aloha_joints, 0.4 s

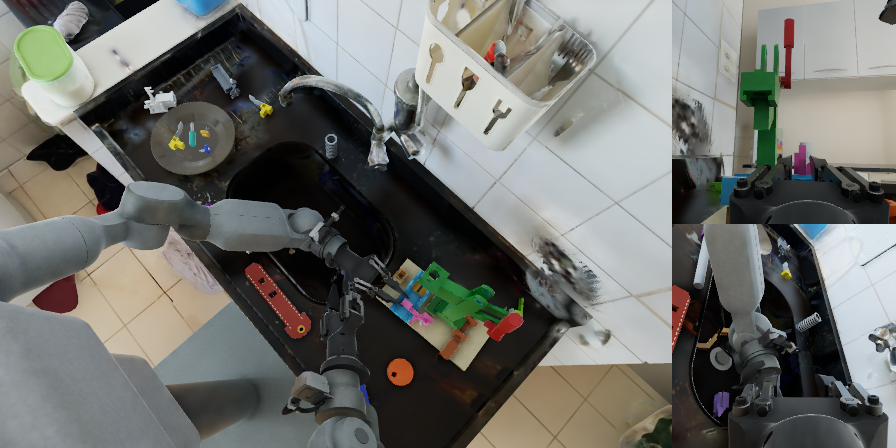R joints 30 20 -105 131 16 -15 15, 406 -48 317, 59 65 -48, 67 -7 74, 43. L joints 22 -78 44 -38 -67 -46 60, 489 -148 232, 12 -95 28, -99 -13 0, 22. Camera 293 -157 1080, 23 25 -94, 73 -68 0
[0.379, -1.354, 0.771, -0.660, -1.166, -0.805, 1.042, 0.24, 0.518, 0.348, -1.824, 2.295, 0.273, -0.261, 0.256, 0.48]

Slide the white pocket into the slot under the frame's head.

[0.379, -1.355, 0.771, -0.665, -1.163, -0.806, 1.045, 0.25, 0.518, 0.348, -1.824, 2.295, 0.273, -0.261, 0.256, 0.50]
